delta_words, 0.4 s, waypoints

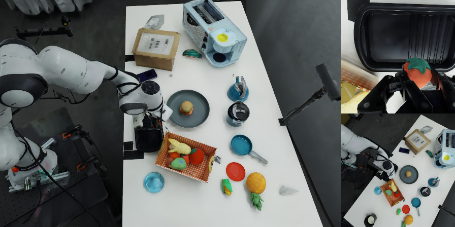R -70 1037 485, 1 100 2, -19 -2 98, 43. Camera 1122, 1 89 46, 100 -1 0

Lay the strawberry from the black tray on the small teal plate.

R left 7 up 114 near 69 tipnear 1 ccw 12 close 40
